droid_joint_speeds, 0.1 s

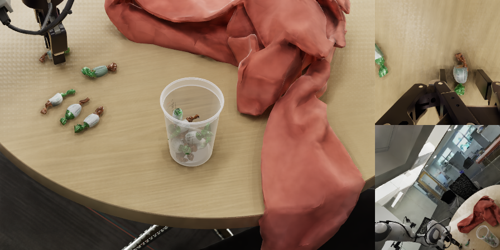R joints 53 69 -14 -89 28 155 24, 490 389 14, 0 -2 -100, 6 100 -2, 44. Camera 295 -461 768, 32 58 -75, 88 -47 1

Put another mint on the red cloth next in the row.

[-0.01, 0.00, 0.01, 0.00, -0.02, 0.01, 0.01, 0.50]
